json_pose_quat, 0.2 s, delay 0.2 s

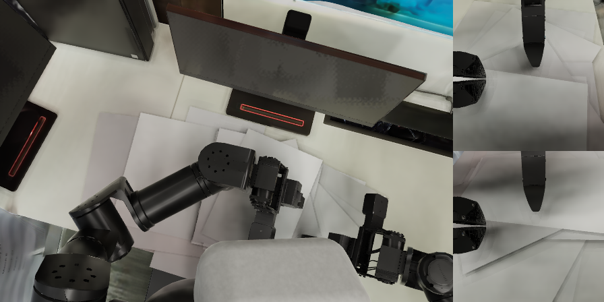R 199 -121 33, 3 57 -82, -5 -82 -57, 0. L 284 -89 39, -2 -38 -93, 5 92 -38, 0. Camera 146 54 1129, 21 5 -98, 22 -98 0
{"right": {"position": [0.199, -0.121, 0.033], "rotation": [0.298, -0.954, 0.027, -0.006], "gripper": 0.000}, "left": {"position": [0.284, -0.089, 0.039], "rotation": [0.006, -0.024, -0.981, 0.193], "gripper": 0.000}}

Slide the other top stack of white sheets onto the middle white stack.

{"left": {"position": [0.283, -0.104, 0.040], "rotation": [0.004, -0.022, -0.980, 0.199]}}
